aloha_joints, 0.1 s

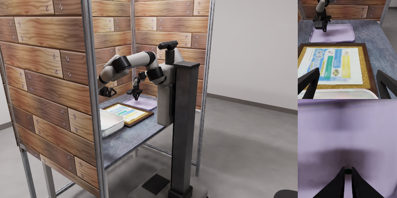R joints -49 47 -61 -97 -16 35 -69, 515 -206 46, 0 -1 -100, 100 5 0, 9. L joints -64 91 -84 -102 64 -36 -76, 353 225 262, 0 -95 -33, -100 0 0, 80. Torso joints 579. Base. Camera -768 1194 739, 59 -73 -34, -78 -63 0
[-1.119, 1.596, -1.472, -1.776, 1.109, -0.626, -1.324, 0.89, -0.861, 0.823, -1.069, -1.687, -0.282, 0.604, -1.201, 0.10, 0.579, 0.000, 0.000, 0.000]

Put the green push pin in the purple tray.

[-1.119, 1.596, -1.472, -1.776, 1.109, -0.626, -1.324, 0.88, -0.845, 0.818, -1.068, -1.670, -0.284, 0.597, -1.190, 0.04, 0.579, 0.000, 0.000, 0.000]
